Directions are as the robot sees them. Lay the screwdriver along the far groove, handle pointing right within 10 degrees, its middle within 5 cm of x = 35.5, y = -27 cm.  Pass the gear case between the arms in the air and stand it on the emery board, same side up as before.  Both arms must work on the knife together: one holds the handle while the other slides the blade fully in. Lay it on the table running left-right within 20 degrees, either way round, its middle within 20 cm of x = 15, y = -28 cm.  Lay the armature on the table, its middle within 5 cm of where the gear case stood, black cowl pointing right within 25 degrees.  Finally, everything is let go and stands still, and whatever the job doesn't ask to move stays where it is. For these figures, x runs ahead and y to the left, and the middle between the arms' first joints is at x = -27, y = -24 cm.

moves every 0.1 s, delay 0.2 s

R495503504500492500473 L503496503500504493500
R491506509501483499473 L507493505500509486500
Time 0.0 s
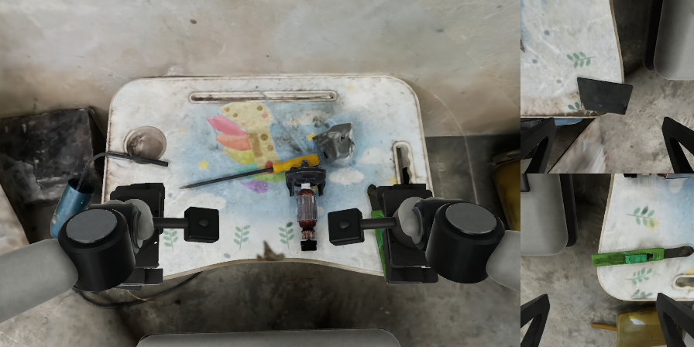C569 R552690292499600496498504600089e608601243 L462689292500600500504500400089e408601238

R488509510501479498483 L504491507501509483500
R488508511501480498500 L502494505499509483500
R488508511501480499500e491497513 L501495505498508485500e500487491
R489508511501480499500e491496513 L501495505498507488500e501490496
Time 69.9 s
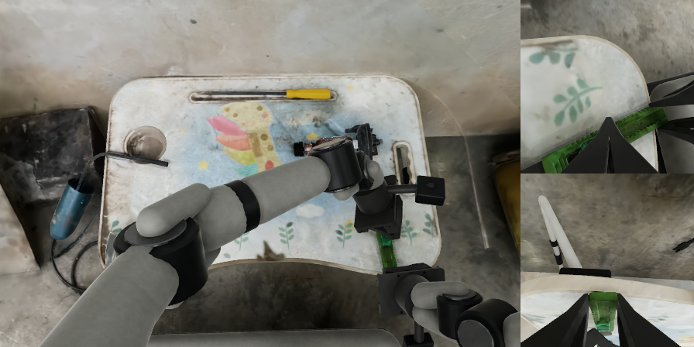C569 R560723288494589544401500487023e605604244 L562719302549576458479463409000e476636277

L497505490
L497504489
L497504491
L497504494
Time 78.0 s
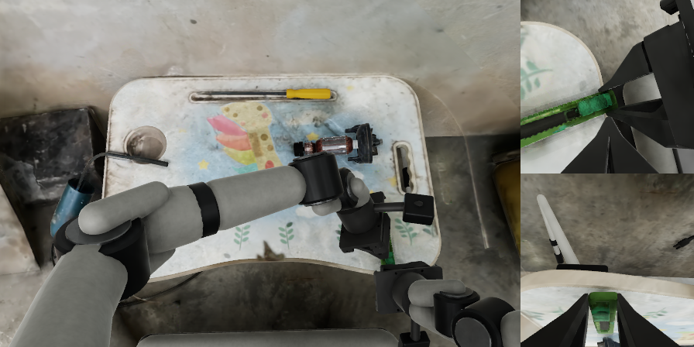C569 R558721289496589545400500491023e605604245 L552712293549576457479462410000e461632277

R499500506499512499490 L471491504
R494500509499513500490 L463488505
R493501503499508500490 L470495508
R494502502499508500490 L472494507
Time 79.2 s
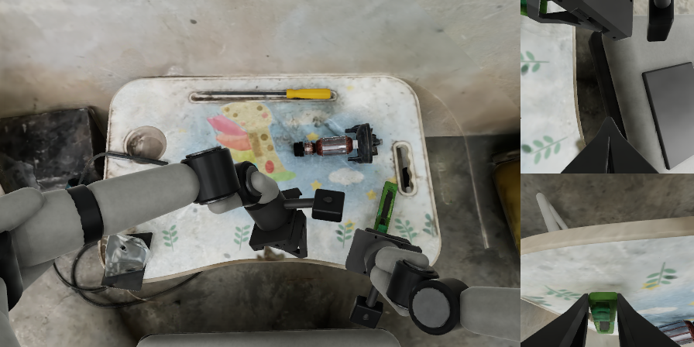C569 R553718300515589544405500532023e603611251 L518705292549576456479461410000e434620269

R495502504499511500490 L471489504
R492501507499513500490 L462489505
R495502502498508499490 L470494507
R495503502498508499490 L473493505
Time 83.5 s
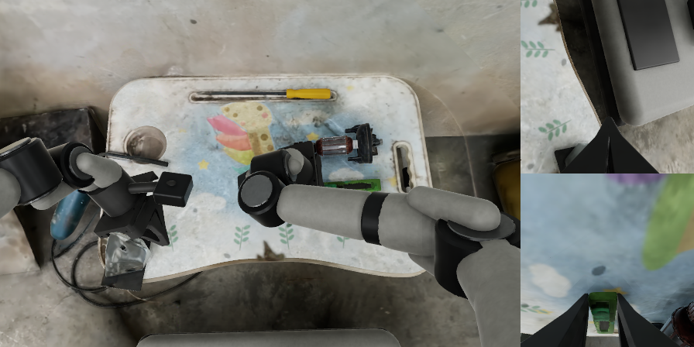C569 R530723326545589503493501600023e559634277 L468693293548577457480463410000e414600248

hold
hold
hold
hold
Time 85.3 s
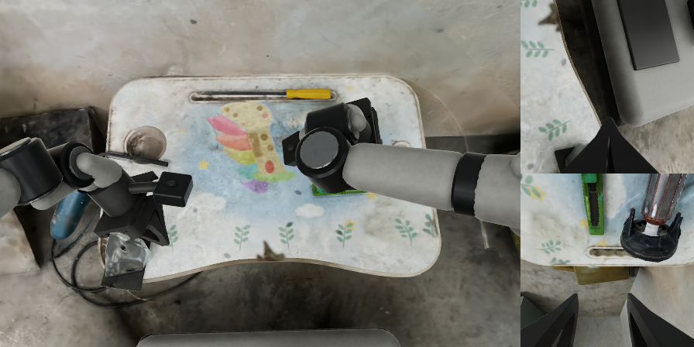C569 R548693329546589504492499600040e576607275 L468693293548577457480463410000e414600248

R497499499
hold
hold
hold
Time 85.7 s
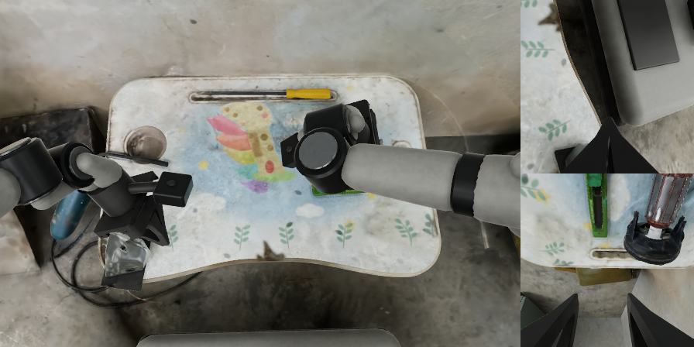C569 R547693329546589503492500600040e576607275 L468693293548577457480463410000e414600248

hold
hold
hold
hold
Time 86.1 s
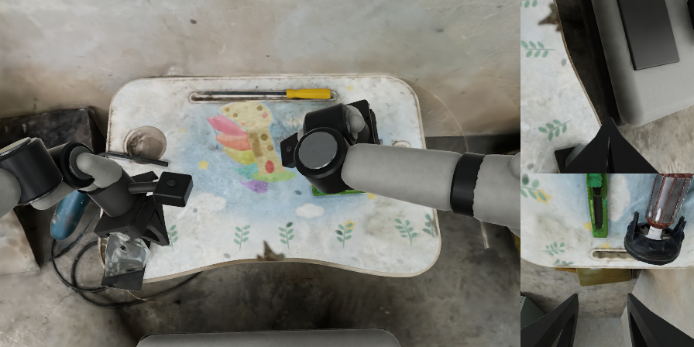C569 R547693329546589503492500600040e576607275 L468693293548577457480463410000e414600248

hold
hold
hold
hold
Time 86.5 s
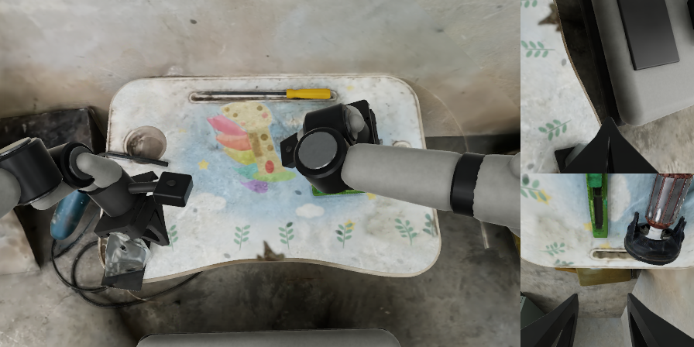C569 R547693329546589503492500600040e576607275 L468693293548577457480463410000e414600248

hold
hold
hold
hold
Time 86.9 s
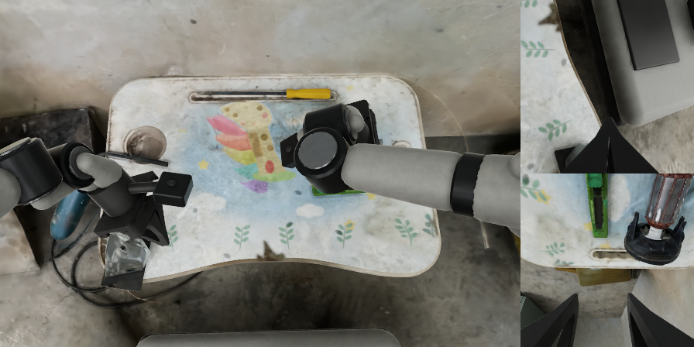C569 R547693329546589503492500600040e576607275 L468693293548577457480463410000e414600248

done
